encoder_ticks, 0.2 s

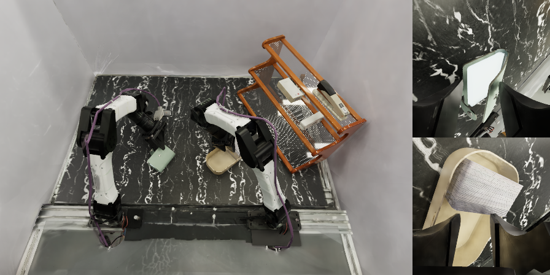R joints 39 126 100 -84 28 62, 286 -139 58, 8 -55 -83, -32 -80 50, 39. L joints -8 122 86 -65 38 21, 304 164 36, -23 -60 -77, -34 -69 64, 46. Camera -179 -40 931, 51 0 -86, 1 -100 1
2496,3476,3187,1094,2367,2750,39,1956,3437,3022,1310,2485,2292,46

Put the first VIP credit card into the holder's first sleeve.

2506,3481,3191,1092,2357,2756,40,1961,3438,3033,1224,2562,2313,46
